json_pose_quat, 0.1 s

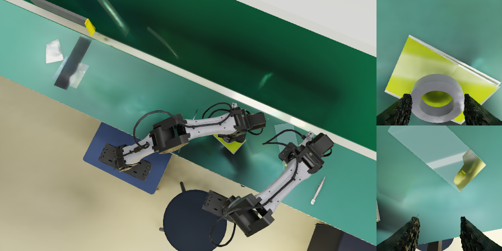R 258 -338 152, 15 0 -99, -29 -96 -4, 40. L 272 -110 39, -1 0 -100, 16 -99 0, 51. Camera -12 -55 1403, 18 8 -98, 41 -91 0
{"right": {"position": [0.258, -0.338, 0.152], "rotation": [0.011, -0.986, 0.147, -0.074], "gripper": 0.040}, "left": {"position": [0.272, -0.110, 0.039], "rotation": [0.002, -0.997, -0.080, 0.003], "gripper": 0.051}}

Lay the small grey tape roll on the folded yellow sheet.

{"right": {"position": [0.254, -0.340, 0.159], "rotation": [-0.007, -0.988, 0.137, -0.076]}, "left": {"position": [0.272, -0.115, 0.031], "rotation": [0.001, -0.997, -0.082, 0.005], "gripper": 0.047}}
